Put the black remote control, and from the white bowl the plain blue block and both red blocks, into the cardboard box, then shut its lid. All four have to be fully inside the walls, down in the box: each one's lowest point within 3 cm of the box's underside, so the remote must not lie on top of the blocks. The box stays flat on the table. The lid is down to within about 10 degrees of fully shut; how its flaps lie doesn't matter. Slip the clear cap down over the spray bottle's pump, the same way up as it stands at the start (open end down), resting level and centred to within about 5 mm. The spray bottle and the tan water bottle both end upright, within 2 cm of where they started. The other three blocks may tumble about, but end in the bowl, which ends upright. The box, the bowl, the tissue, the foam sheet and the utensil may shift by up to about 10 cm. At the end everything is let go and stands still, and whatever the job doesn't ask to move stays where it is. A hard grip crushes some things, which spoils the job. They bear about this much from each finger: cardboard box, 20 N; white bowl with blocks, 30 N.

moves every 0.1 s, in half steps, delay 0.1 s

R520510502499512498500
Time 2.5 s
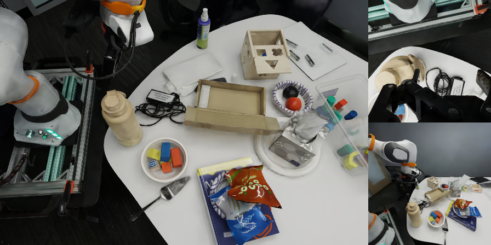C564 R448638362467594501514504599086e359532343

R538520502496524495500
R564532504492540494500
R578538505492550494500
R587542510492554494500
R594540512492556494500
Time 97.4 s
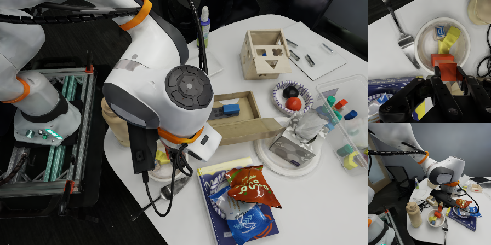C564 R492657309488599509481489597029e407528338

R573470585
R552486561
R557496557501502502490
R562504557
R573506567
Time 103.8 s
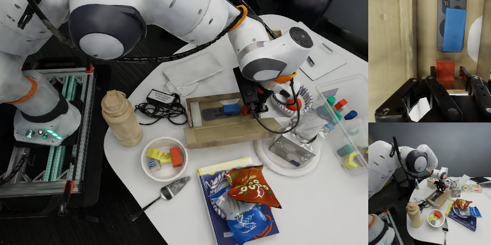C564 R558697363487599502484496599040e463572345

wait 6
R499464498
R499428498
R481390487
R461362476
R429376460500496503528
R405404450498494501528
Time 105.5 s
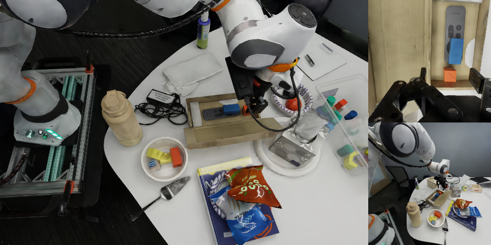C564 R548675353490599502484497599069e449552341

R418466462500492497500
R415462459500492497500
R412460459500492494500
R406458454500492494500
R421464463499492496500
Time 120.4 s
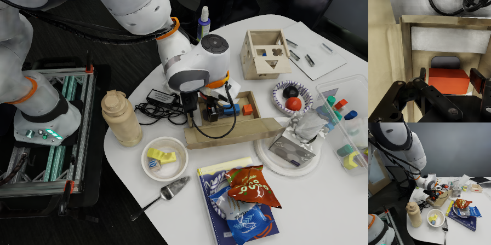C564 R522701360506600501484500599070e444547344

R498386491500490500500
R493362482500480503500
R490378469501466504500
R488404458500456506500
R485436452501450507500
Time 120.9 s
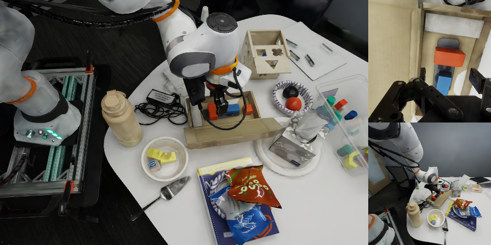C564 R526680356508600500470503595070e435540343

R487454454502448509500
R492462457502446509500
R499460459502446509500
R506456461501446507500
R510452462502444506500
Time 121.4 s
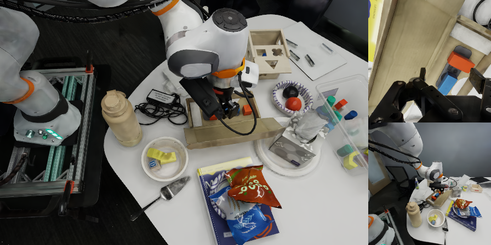C564 R527672345506600499440504580070e429536340

R511452464502444506500
R511452464504444507500
R511452464504444507500
R513454463504444507500
R513462460504444507500
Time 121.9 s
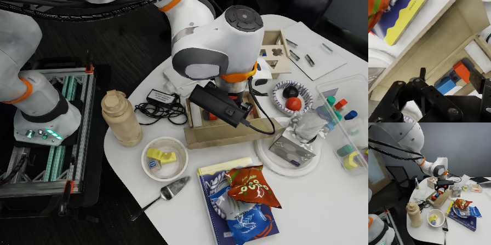C564 R529664336504600499418504557070e427535338

R512470458505444506500
R511482454505446506480
R511492451505446506480
R511502448505444506483
R514510449505444506494
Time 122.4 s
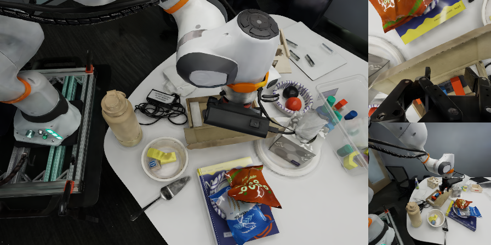C564 R531659325503600498403504526053e426535335

R515518447505444506500
R518524445504444507500
R516550457504454507500
R517576470502464506500
R516584481504474505500
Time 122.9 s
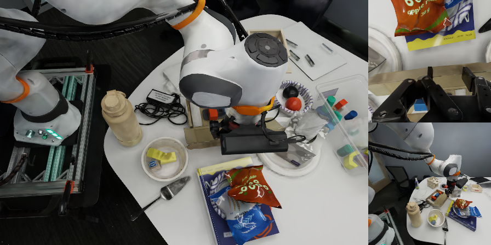C564 R532663313501600498400501492050e430538330

R518596493504482502500
R519600497504488499500
R519592497504492499500
R516592500
R517594501
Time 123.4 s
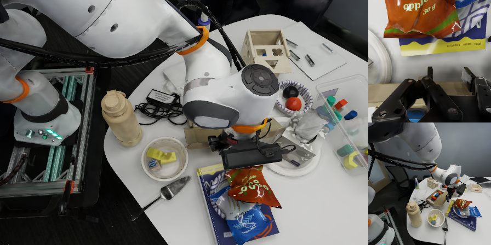C564 R532678312500600499401499486050e436543326

R515566511
R515538521
R513496534
R511464543
R505440559
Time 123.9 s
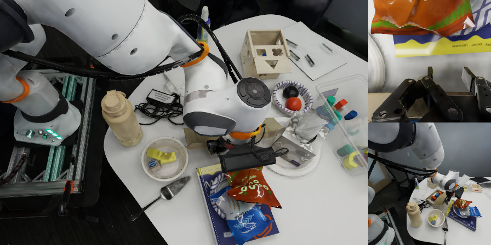C564 R533686315500600500401500483050e440546325

R496424575
R482428589
R471436598501506504500
R465452588504506505500
R463466589504506505500
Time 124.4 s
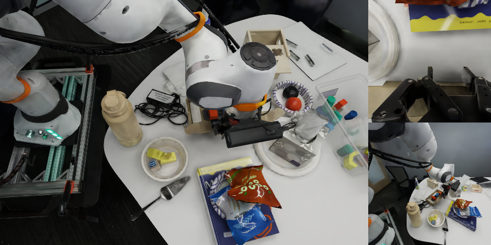C564 R534674329502600498402502482050e436542331

R463478592504506505500
R465486585504506505500
R465496591504506505500
R467504594504506505500
R469508584504506505500
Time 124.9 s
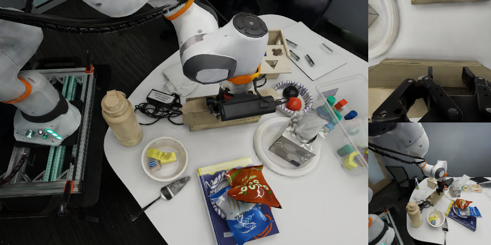C564 R531672344501600499402501482050e433539336

R472522584503506503500
R474536583
R480540572
R485556566
R490566556
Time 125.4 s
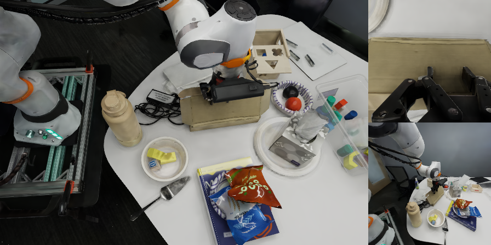C564 R527676358500600499401500483050e435540340

R494564545
R496564535
R501558526
R501552520
R505538515
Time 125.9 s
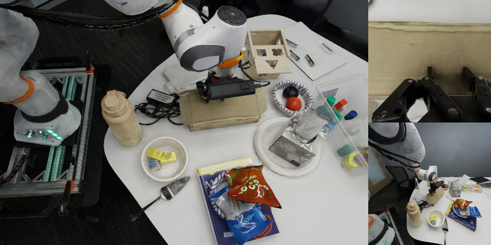C564 R525685364500600499401499483050e439543341

R505532512
R506528510
R508528509
R508530512
R508530512
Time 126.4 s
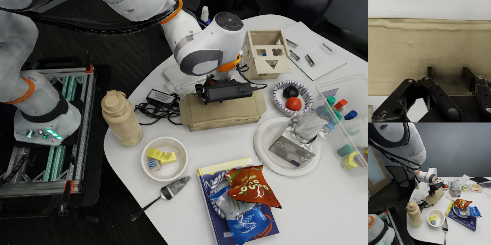C564 R524690365500600499401500484050e442545341

R508532512
R509526511
R511520509
R512514508
R512512508
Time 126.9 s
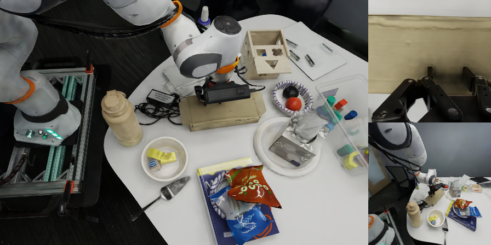C564 R524693365500600499401500484050e444547341

R511510507
R507508505
R504506502
hold
hold
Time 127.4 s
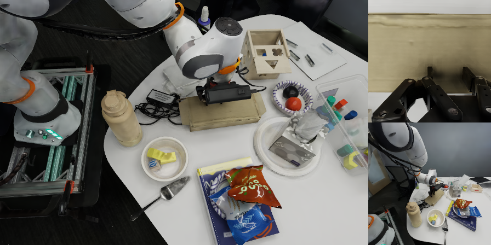C564 R526694366500600500401500485050e445548341

hold
hold
hold
R494470500500498500537
R490442498500498500537
R485406497500498500534
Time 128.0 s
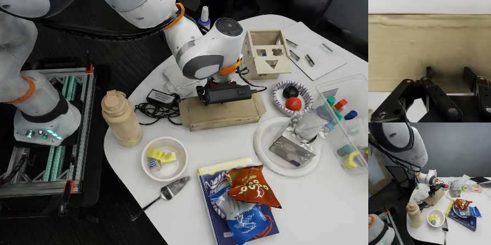C564 R526694366500600500401500485058e444547341

R473374497500498503524
R461356494501498504515
R450350490501498504505
R447392490500496506500
R450436490501496507500
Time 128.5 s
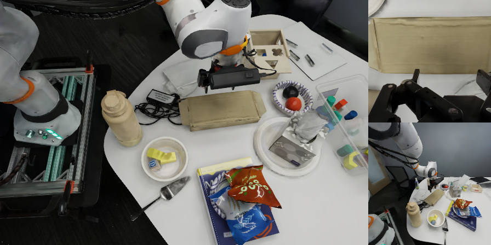C564 R528674367503600499401503487087e435540342

R452474493501496507500
R459494495504496507500
R465500496504496507500
R469496498504494507500
R475492498502496506500
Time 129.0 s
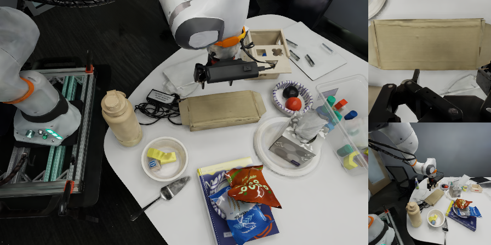C564 R524669366501600499401501486087e428536343

R483490499
R492490499
R496494501
hold
hold
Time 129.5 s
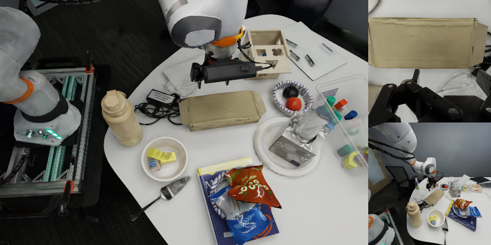C564 R522667366500600500401500485087e427535343

R502504499
R503504500
R503502500
R503502500
R503502500
